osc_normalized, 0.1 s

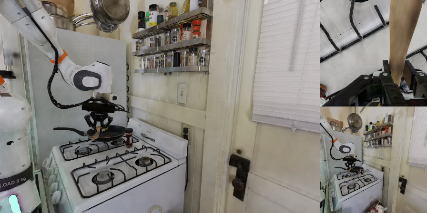R 327 143 185, -5 17 -98, -88 47 12, 22. Camera 76 -645 464, 63 75 -17, 77 -64 3

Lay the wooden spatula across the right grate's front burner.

[-0.052, -0.148, -0.040, 0.019, 0.019, 0.144, 1.00]
